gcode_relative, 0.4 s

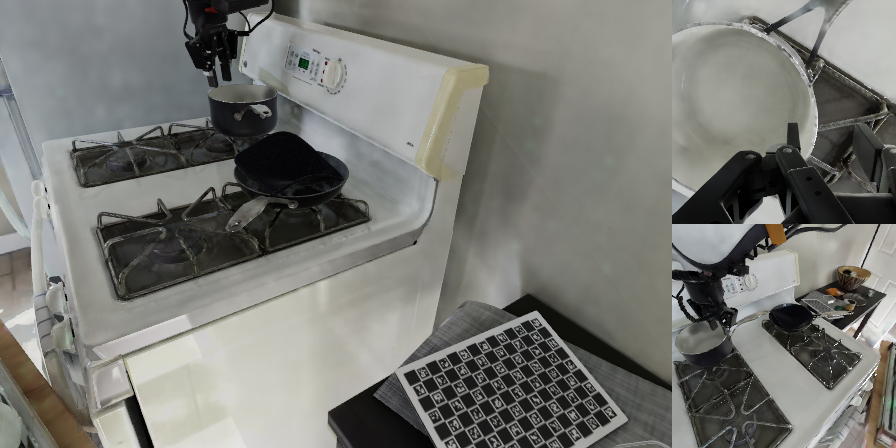R 647 351 209, 8 0 -100, -97 -23 -8, 42. Camera 67 -468 447, 66 53 -53, 65 -76 3

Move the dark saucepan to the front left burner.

G91 G1 X-0.1 Y0.2 Z0.4 A-0.1 B-0.1 C0.4 S42.3
